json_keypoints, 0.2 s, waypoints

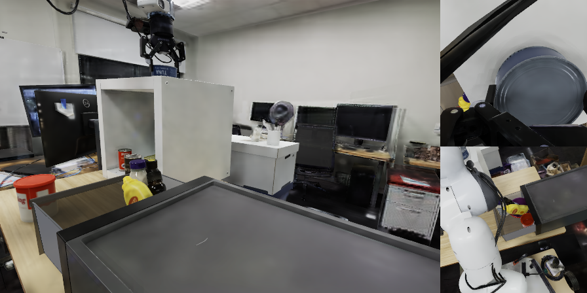R 648 -5 436, 1 -8 -100, 93 -36 3, 85. Camera 136 -599 350, 81 55 -21, 57 -82 4
{"arm": {"points": [647.3, 4.3, 556.1, 599.5, 14.1, 434.6, 697.1, -23.6, 438.3]}}

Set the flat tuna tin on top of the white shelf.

{"arm": {"points": [647.3, 4.3, 556.1, 597.9, 14.7, 434.6, 698.7, -24.2, 438.3]}}
